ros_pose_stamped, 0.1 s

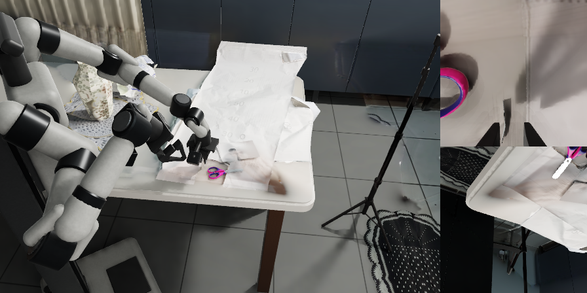R 280 -258 319, 56 -1 -83, 2 100 1, 89. L 452 -77 27, -1 -1 -100, -68 73 0, 13. Camera 23 -939 985, 37 64 -68, 87 -50 0
right_pose: {position: {x: 0.2796, y: -0.2582, z: 0.3195}, orientation: {x: 0.012, y: 0.956, z: -0.001, w: 0.293}}
right_gripper: {position: 0.0894}
left_pose: {position: {x: 0.4520, y: -0.0767, z: 0.0273}, orientation: {x: 0.364, y: -0.931, z: 0.003, w: 0.007}}
left_gripper: {position: 0.0127}

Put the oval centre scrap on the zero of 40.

right_gripper: {position: 0.0892}
left_pose: {position: {x: 0.4529, y: -0.0732, z: 0.0424}, orientation: {x: 0.380, y: -0.925, z: 0.003, w: 0.007}}
left_gripper: {position: 0.0249}
